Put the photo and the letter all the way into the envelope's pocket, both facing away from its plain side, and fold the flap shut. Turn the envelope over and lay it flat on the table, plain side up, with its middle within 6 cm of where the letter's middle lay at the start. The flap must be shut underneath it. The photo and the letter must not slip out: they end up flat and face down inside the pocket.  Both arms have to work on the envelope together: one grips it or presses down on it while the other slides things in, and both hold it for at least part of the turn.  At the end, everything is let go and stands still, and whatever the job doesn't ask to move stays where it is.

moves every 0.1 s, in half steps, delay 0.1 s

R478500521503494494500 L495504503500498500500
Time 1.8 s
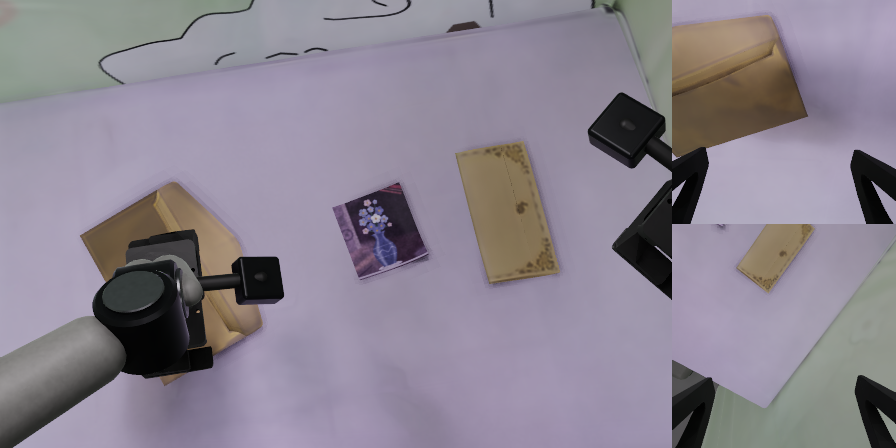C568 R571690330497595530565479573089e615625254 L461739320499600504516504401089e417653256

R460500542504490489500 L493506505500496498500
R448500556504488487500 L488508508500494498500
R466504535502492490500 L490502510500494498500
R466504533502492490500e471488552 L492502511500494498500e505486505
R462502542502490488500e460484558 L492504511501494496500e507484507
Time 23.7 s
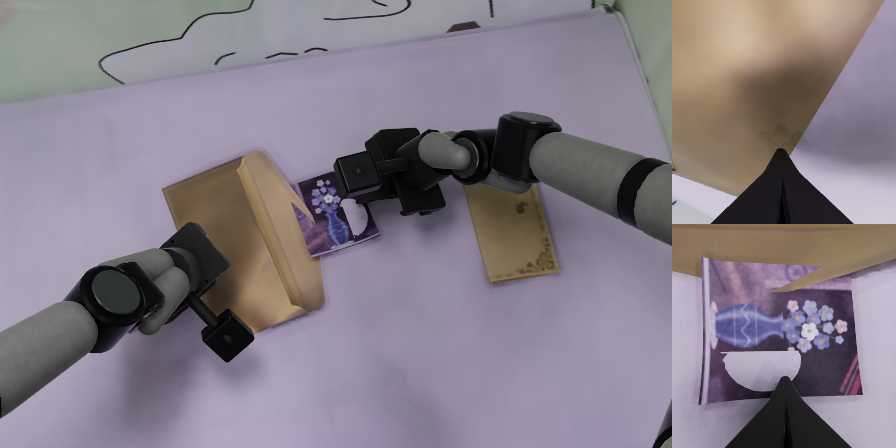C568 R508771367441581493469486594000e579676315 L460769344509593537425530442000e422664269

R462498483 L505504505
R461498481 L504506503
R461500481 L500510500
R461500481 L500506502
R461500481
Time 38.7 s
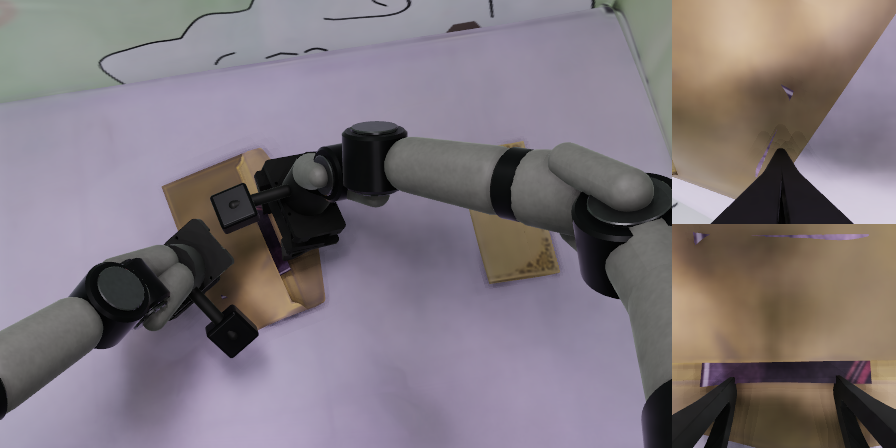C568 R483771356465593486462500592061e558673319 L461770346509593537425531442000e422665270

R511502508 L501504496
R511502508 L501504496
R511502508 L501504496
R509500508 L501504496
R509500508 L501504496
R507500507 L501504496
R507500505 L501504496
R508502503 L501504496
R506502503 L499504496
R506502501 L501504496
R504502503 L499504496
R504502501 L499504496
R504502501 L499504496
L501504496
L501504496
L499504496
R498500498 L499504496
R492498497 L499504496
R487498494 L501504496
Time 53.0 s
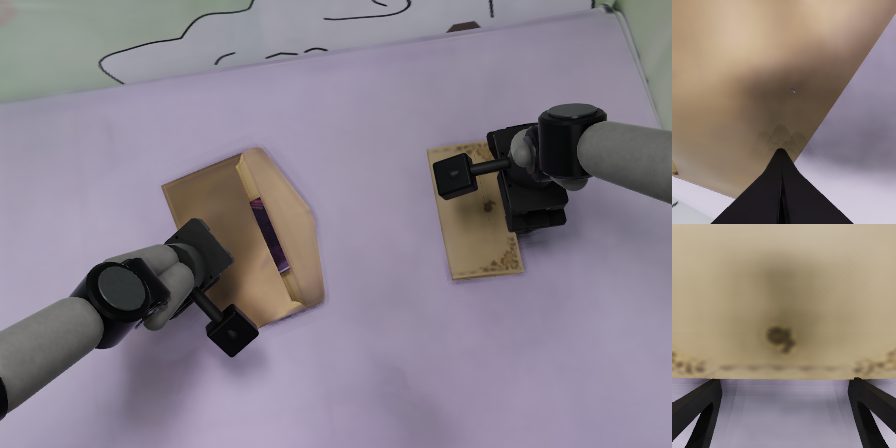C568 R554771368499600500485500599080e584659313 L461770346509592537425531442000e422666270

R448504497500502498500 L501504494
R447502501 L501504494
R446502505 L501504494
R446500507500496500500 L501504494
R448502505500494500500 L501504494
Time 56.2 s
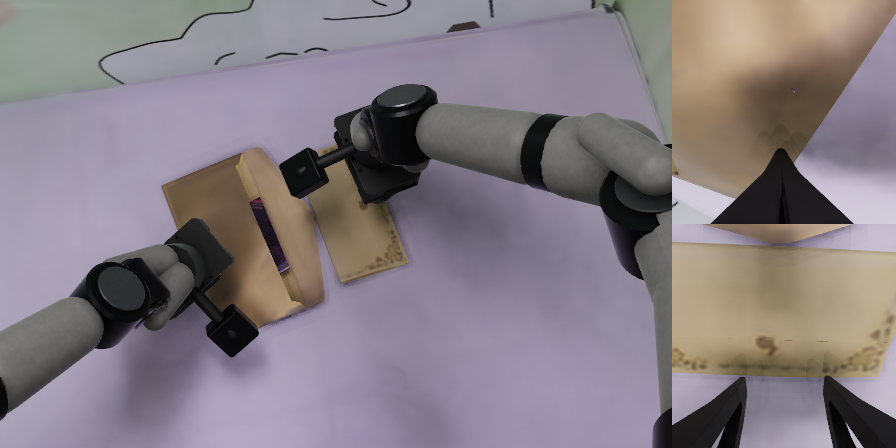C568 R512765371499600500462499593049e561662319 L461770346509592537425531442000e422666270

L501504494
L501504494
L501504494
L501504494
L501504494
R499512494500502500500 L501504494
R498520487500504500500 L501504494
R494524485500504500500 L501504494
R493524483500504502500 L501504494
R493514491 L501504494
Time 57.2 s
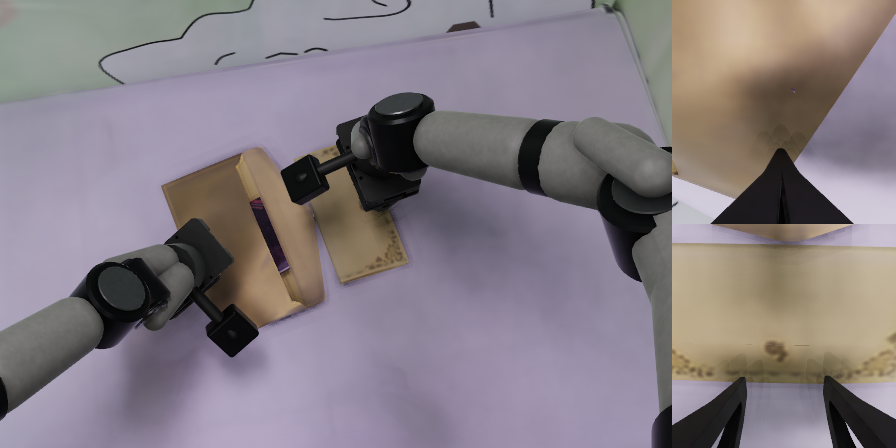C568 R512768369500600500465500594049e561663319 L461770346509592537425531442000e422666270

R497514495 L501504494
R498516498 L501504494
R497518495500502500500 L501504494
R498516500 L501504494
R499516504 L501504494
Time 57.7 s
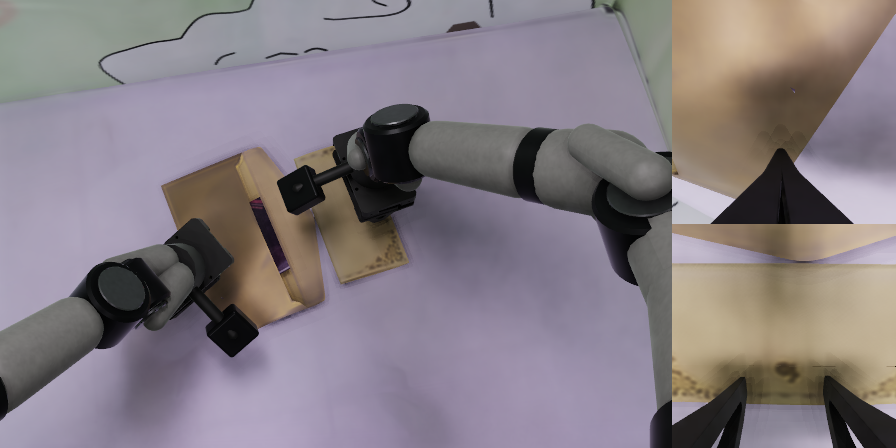C568 R511771367499600499466501594049e560665319 L461770346509592537425531442000e422666270

R499512504 L501504494
R499506504 L501504494
R499504504 L501504494
R499504504 L501504494
R499506504 L501504494
R499504504 L501504496
R502506502 L501504494
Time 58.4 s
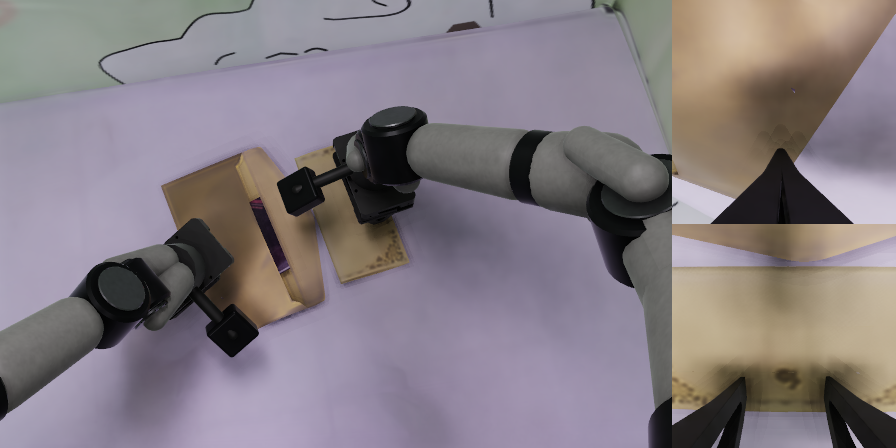C568 R511772367500600499466501594049e560666319 L461770346509592537425531442000e422666270

R502504500 L501504494
R500504500 L501504494
L501504494
L501504494
L501504494
L501504494
L501504494
L501504494
L501504494
L501504494
R494502497500494500500 L501504494
R486500498500490500500 L501504494
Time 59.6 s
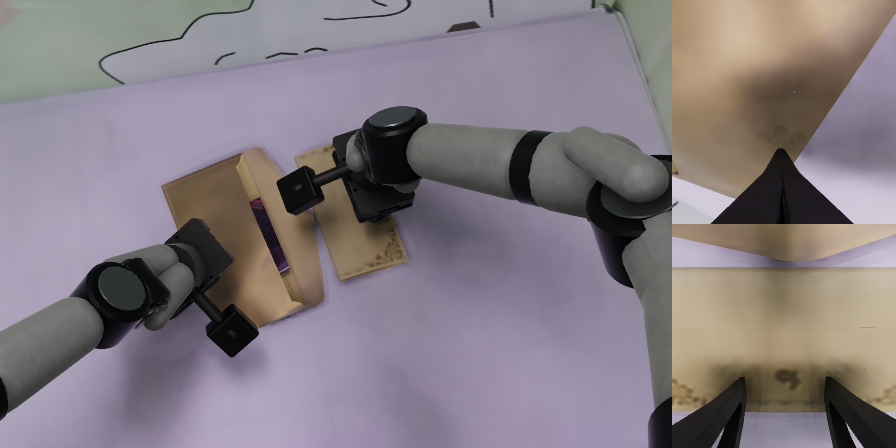C568 R511772367499600499466500594049e559666319 L461770346509592537425531442000e422666270

R477502494500492500500 L501504494
R471502489 L501504494
R470502485 L501504494
R470502485 L501504494
R470502487 L501504494
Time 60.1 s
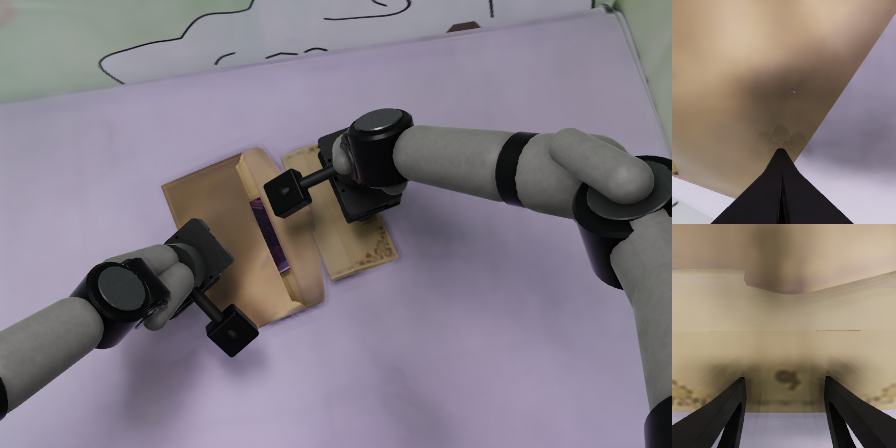C568 R507772368499600501462499593049e557667319 L461770346509592537425531442000e422666270

R468502484 L501504494
R467502482 L501504494
R467502482 L501504494
R470498483496498501505 L501504494
R474496485496498499505 L501504494
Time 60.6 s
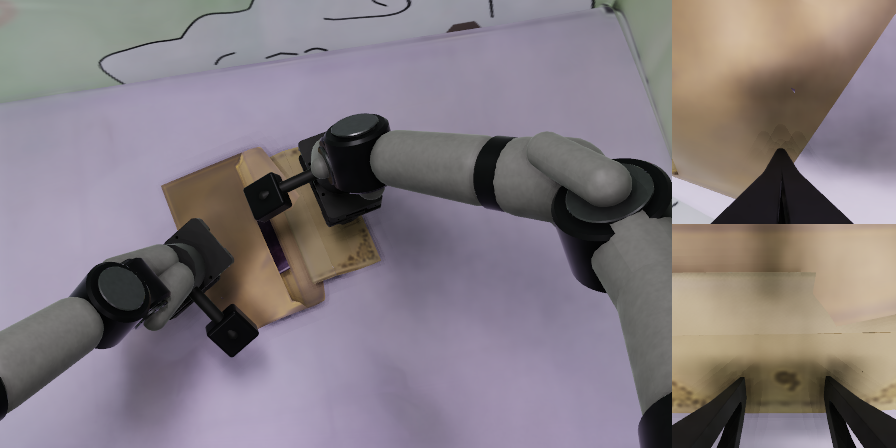C568 R501772367499600502462498592049e554667319 L461770346509592537425531442000e422666270

R499484496496500499519 L501504494
R517470505498500500517 L501504494
R531470511498502500522 L501504494
R530474517500502500514 L501504494
R519484509498500500508 L501504494
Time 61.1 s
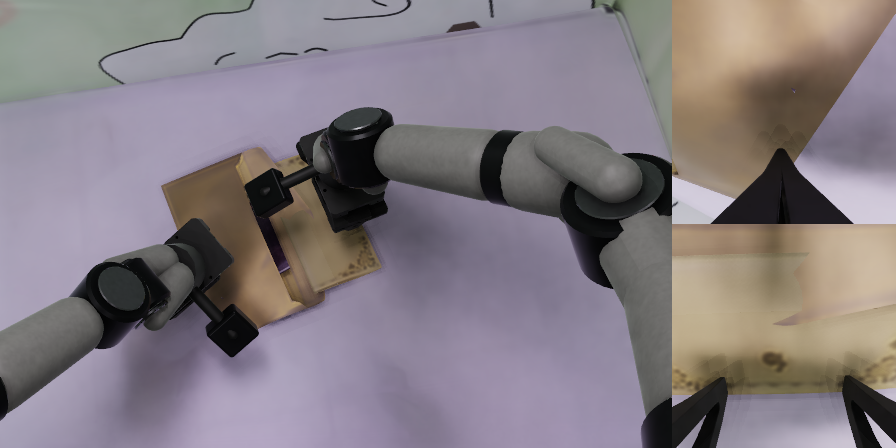C568 R503769367499600501462499592076e555666319 L461770346509592537425531442000e422666270

R511486504 L501504494
R509486506 L501504494
R511486506 L501504494
R513486504 L501504494
R513486504 L501504494
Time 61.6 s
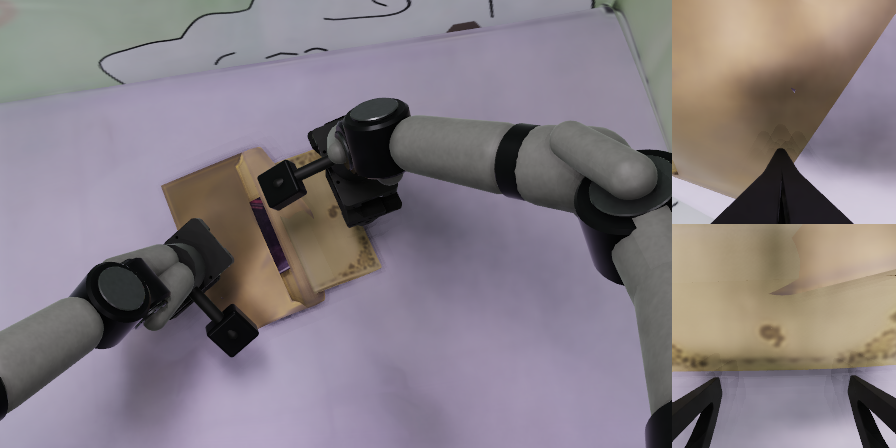C568 R506768369499600500462499592080e557664319 L461770346509592537425531442000e422666270

R508490503 L501504494
R502490500 L501504494
R498492498 L501504494
R500492498 L501504494
R498492498 L501504494
R498492498 L501504494
R498492500 L501504494
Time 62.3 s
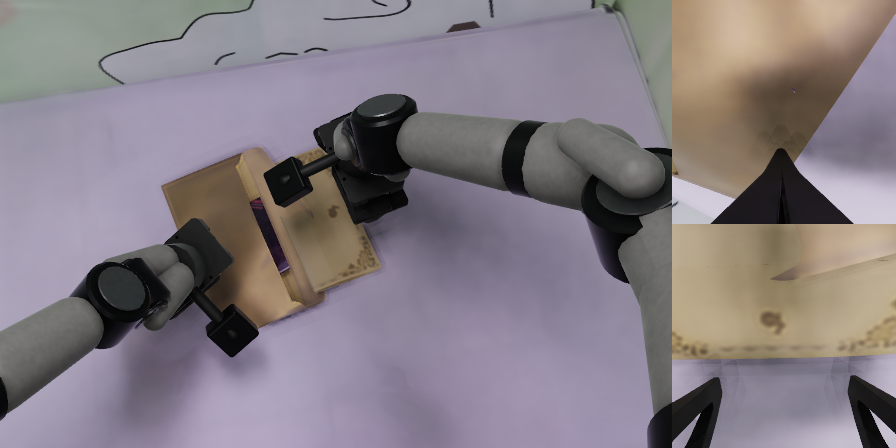C568 R507767369499600500462500592080e558664319 L461770346509592537425531442000e422666270

R500496500 L501504494
L501504494
L501504494
L501504494
L501504494
L501504494
L501504494
R505518497 L501504494
R511538496500498500500 L501504494
R501538494 L501504494
R493528493 L501504494
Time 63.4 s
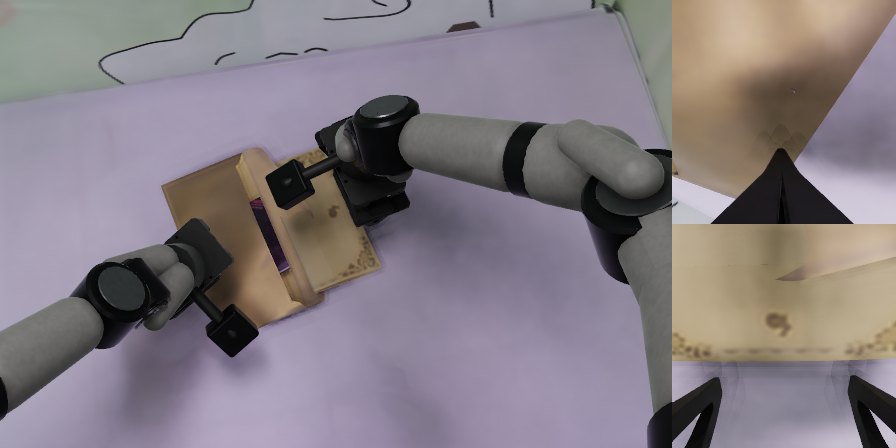C568 R508769368499600498462501592080e558664319 L461770346509592537425531442000e422666270

R471510493 L501504494
R466504496 L501504494
R464504496 L501504494
R463504494504502501500 L501504494
R459502491 L501504494
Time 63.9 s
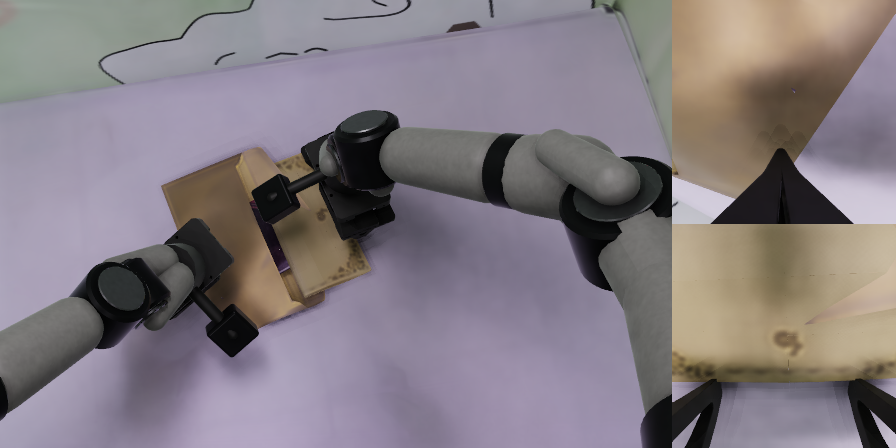C568 R503772365500600498461502592080e554667319 L461770346509592537425531442000e422666270

R457502491 L501504494
R455502490499502504500 L501504494
R457500491499502508500 L501504494
R461500489496500513500 L501504494
R464502488495500517500 L501504494
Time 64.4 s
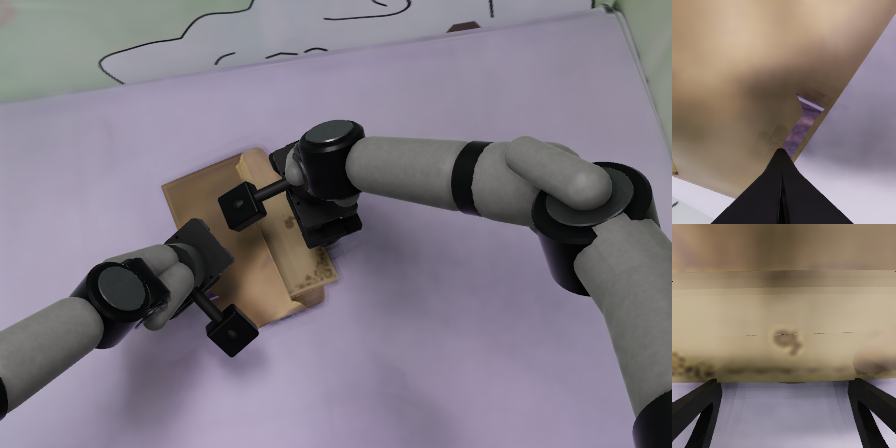C568 R493771363497600498461501592080e550669319 L461770346509592537425531442000e422666270

R464502488492502521500 L501504494
R468504486492502523500 L501504494
R469504489492502523500 L501504494
R475504490492502521500 L501504494
R483504493495502515500 L501504494
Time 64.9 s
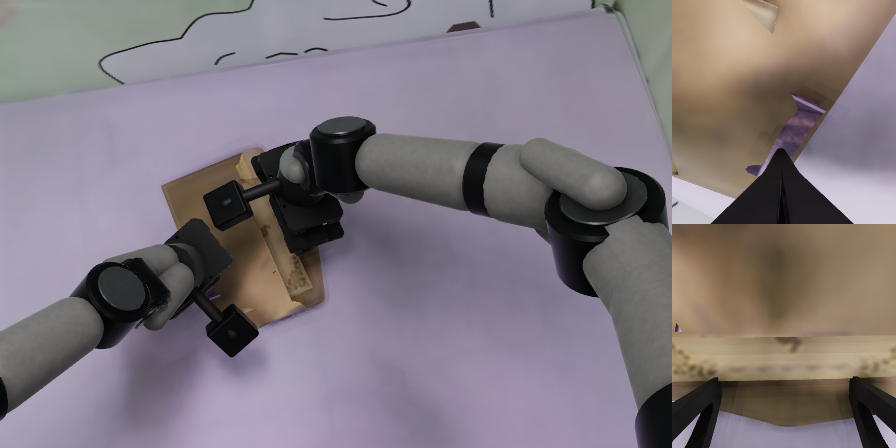C568 R486771360480598491461500592080e553671319 L461770346509592537425531442000e422666270

R485502495496502511500 L501504494
R483502495496500511500 L501504494
R481502495496500513500 L501504494
R490504496497502508500 L501504494
R494504499497504506500 L501504494
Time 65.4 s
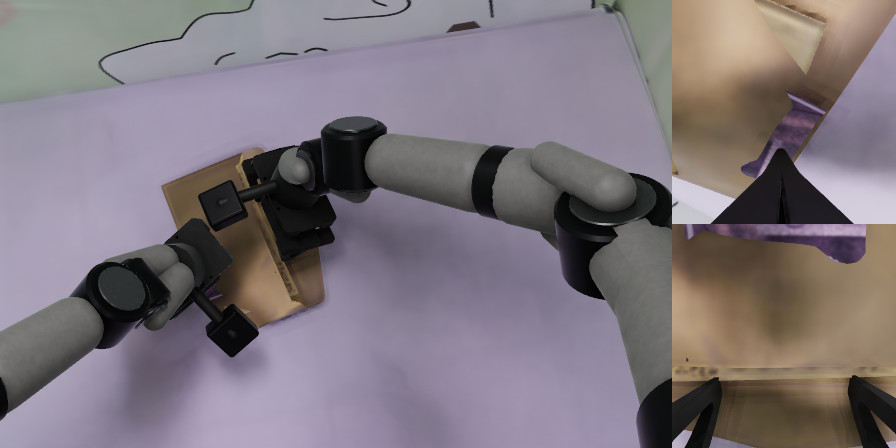C568 R482771358471595487460500592080e554673319 L461770346509592537425531442000e422666270

R488502498499502508500 L501504494
R486502498499502508500 L501504494
R492504501 L501504494
R494502501 L501504494
R494502501 L501504494
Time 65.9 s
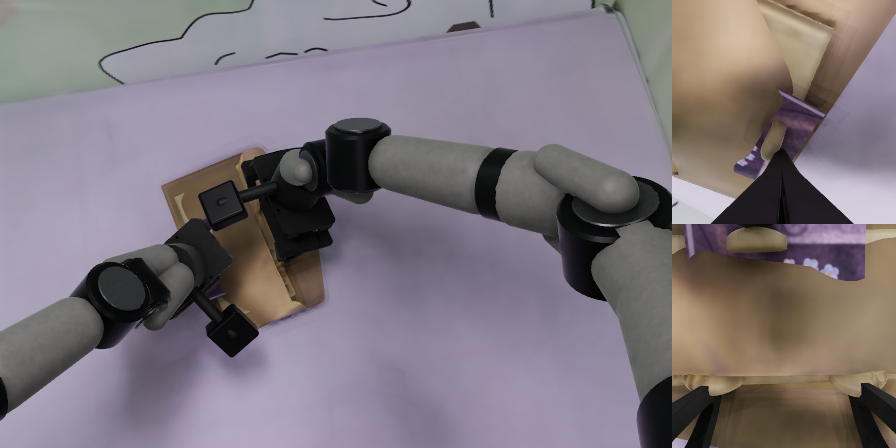C568 R481771357468594486461501592080e555674319 L461770346509592537425531442000e422666270

R494502501 L501504494
R494502501 L501504494
R496502501 L501504494
R496500501 L501504494
R496500501 L501504494
R496500501 L501504494
R496500499 L501504494
L501504494
L501504494
L501504494
L501504494
L499500496
L496496497
L490494496
L487490494
L484490499
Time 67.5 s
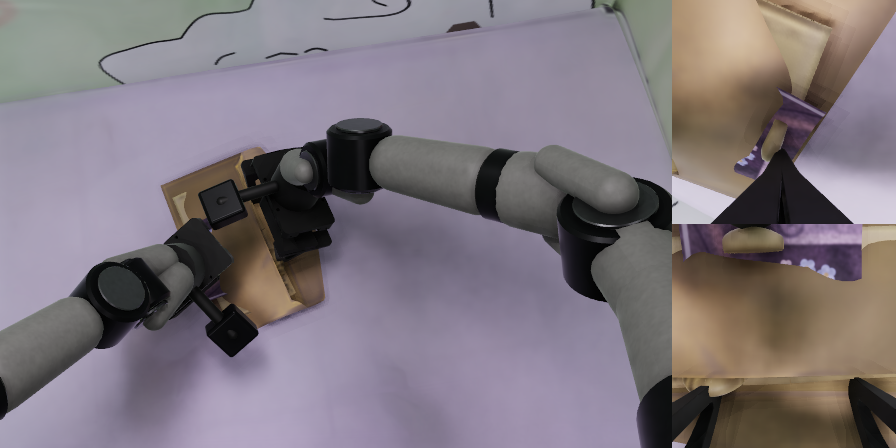C568 R480771358467593486462500592080e555675319 L461769346509593537425530442000e422665270

L479492505
L478490512
R504500501 L475490514
L473490516
L473490516
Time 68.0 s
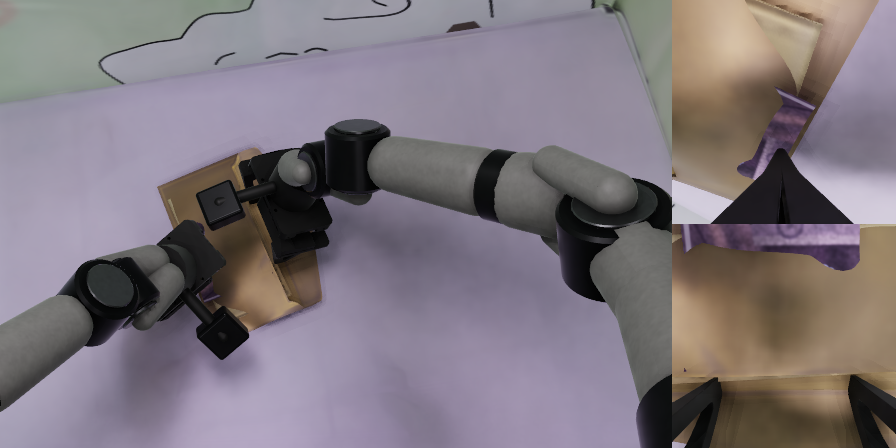C568 R480771357466593486461500592080e555675319 L459770345510593535424530443000e422665270

L473490516
L477490514
L479490515
L490488512
L500484514
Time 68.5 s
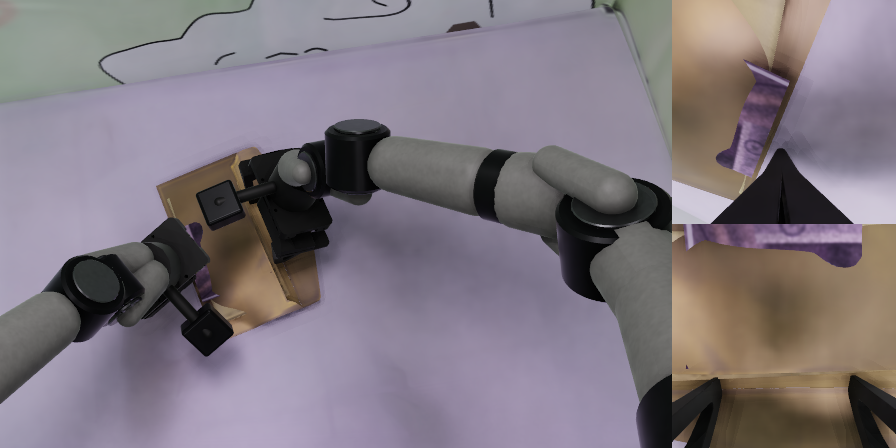C568 R480771357466593486461500592080e555675319 L454771346508593535424528441000e422665270

L502482514
L502482514
L502484513
L502484513
L500488510
L499490508
L501494504
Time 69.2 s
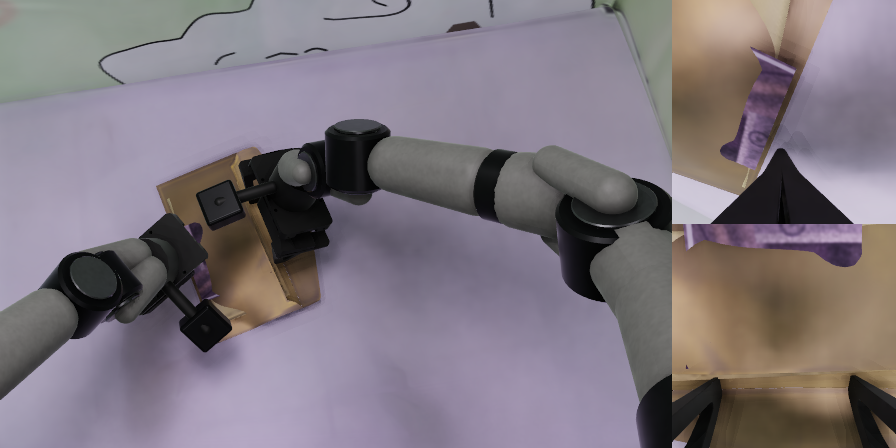C568 R480771357466593486461500592080e555675319 L454769347508593536425529441000e422665270

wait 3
R496500499 L498506500500498500500
R492498499 L496512499
R492498497 L496516499
R494498499 L494518497
R496498497 L504512503
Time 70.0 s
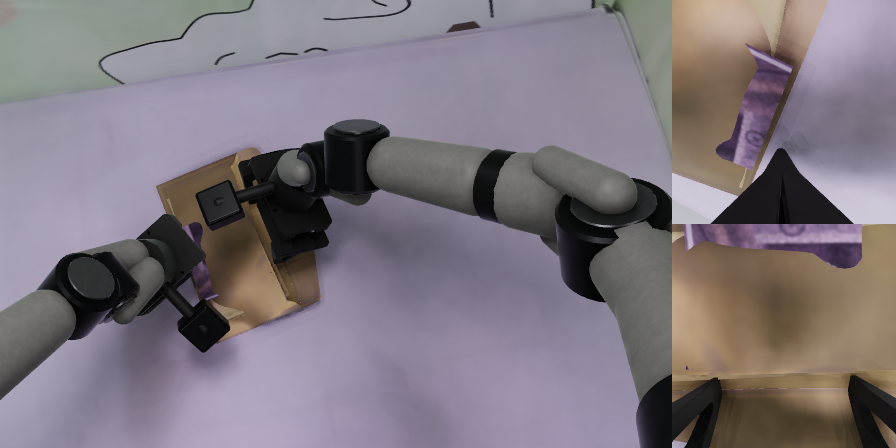C568 R479771357466593486462500592080e555675319 L453770347509593536425530441000e422665270

R496500499 L511506506
L512504510
R496500499 L511504508
L507498505
L504494503
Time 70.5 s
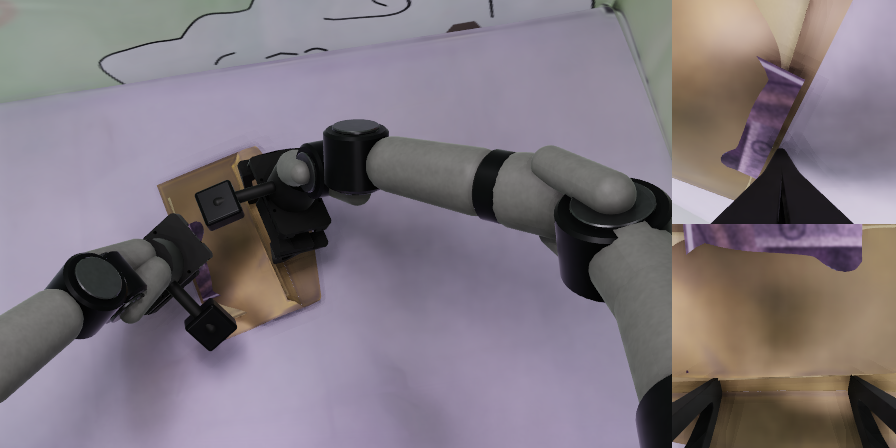C568 R479771357466593486462500592080e555675319 L455771348509593536425530441000e422666270

L502486502
L504478503
R496498497 L504478503
R496498497 L504482503
L504486501
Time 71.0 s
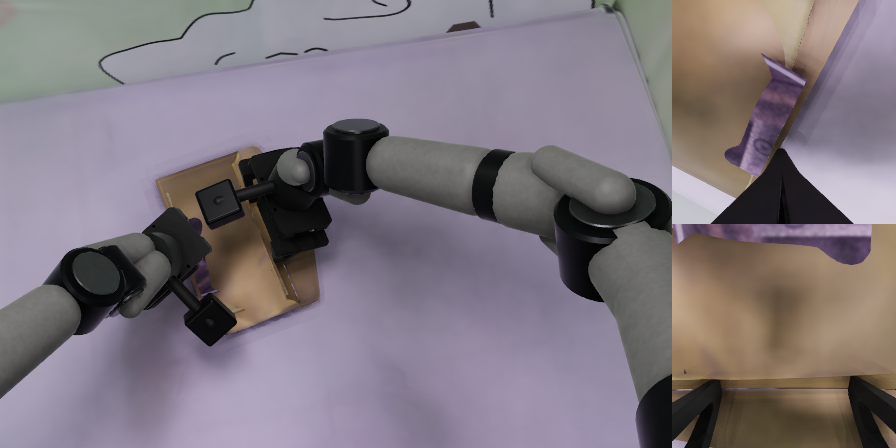C568 R480771358467593487462500593080e555675319 L455767348508593536425530441000e422664270

L504492501
L504492501
L506490499
L506488499
L506492499
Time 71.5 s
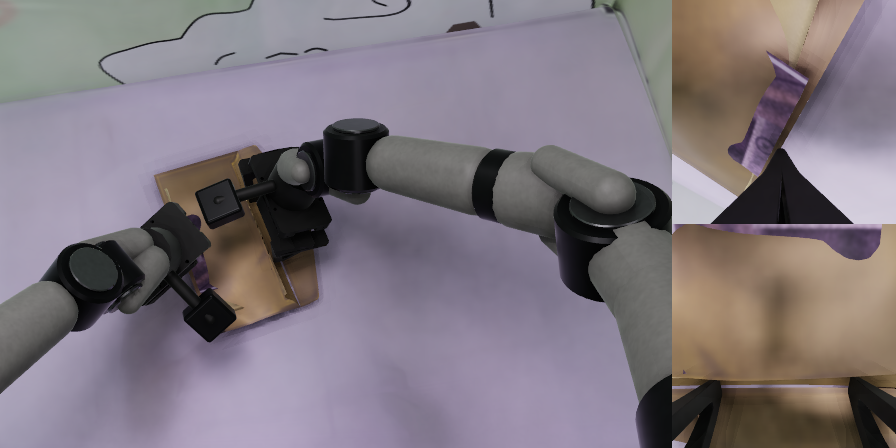C568 R479771358467593487462500593080e555675319 L455765349508593537426530440000e422662269

L504498499
L504500499
L504502499
L504500499
L504500499
L506500499
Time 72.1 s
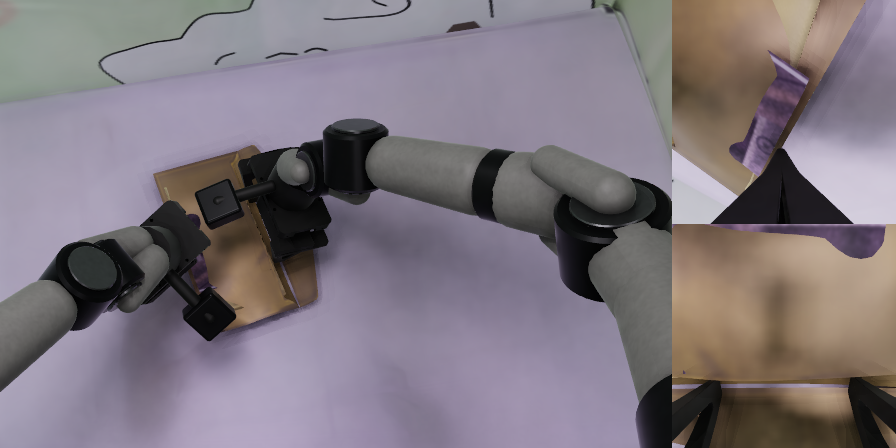C568 R479771358467593487462500592081e555675319 L455764349508593537426530440000e421662269

L506502501
L504500501
L504500501
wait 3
L502520498
R500498500 L500540498
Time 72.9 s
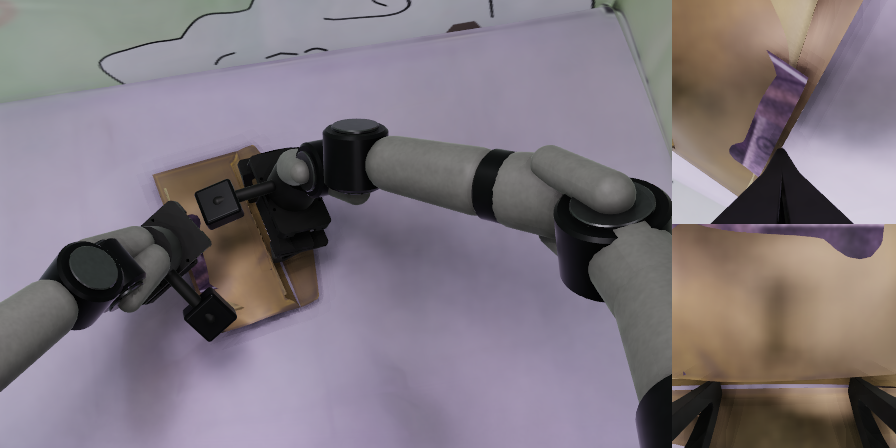C568 R479771358467593487462500592081e555675319 L455764349507593536425529440000e422662269

R500490500 L499540496
R502484500 L497530495
R505472505 L492510499
R509464508 L488498498
R514474511492514501500 L488486500
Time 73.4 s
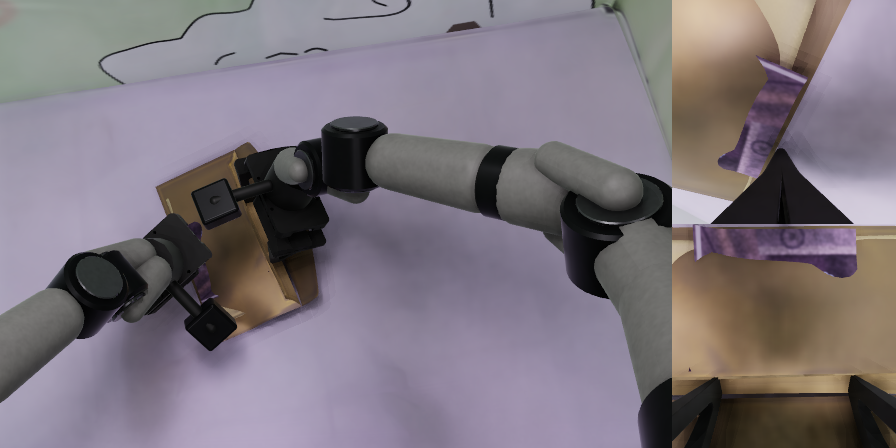C568 R478768357466593486461499592081e556673319 L454771347508593535426529440000e422665270

R520488512484528499500 L488478498
R526500515480536499494 L496480497
R529504511480536501494 L501488492
R530506513480538501492 L504500489
R534506516480538499500 L502506488
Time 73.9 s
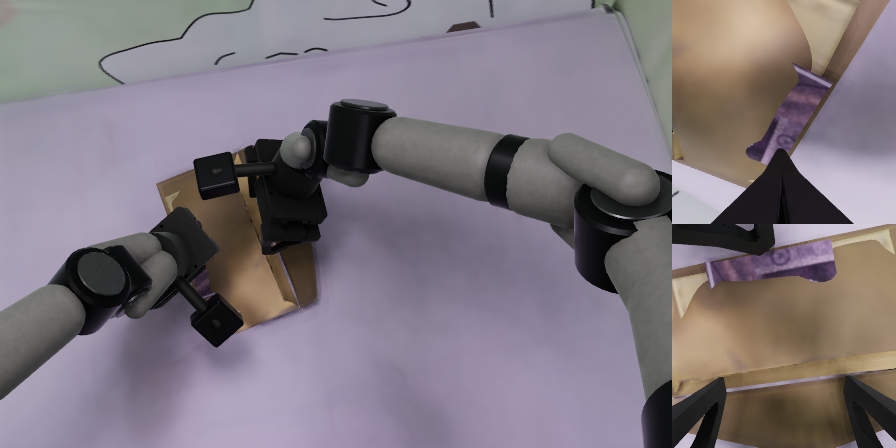C568 R479763357460590481481512597074e558672320 L458767348511592537425532442000e422664270

R530506515482538499495 L500508490
R528506513482538499500 L502508490
R532508514480538499495 L495508493
R528506513480536499500 L491506494
R528506513480538499494 L485506495
